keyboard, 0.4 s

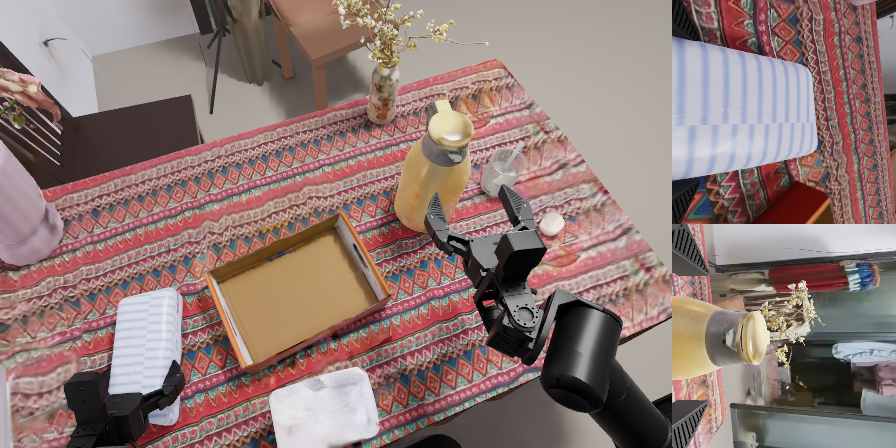R 217 647 390, -13 17 98, 99 0 13, 108. L -361 892 141, -6 71 70, 100 0 9, 108. Camera 925, 0 90 44, 100 0 0

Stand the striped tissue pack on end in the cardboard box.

L> f2 w1 x37
